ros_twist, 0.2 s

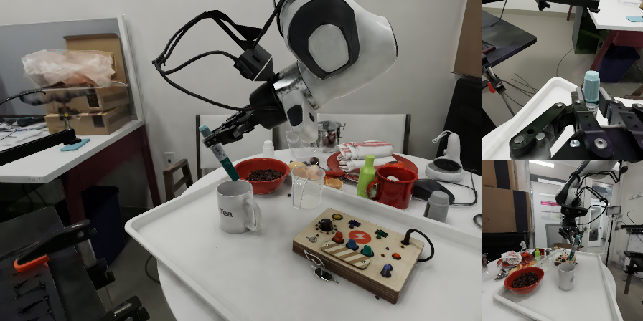R 463 83 224, -47 74 -48, 81 57 9, 22. Camera 163 -367 403, 59 71 -39, 75 -66 -6

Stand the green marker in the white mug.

twist: {linear: {x: 0.023, y: 0.025, z: 0.006}, angular: {x: 0.15, y: 0.18, z: -0.12}}
gripper: {position: 0.000}
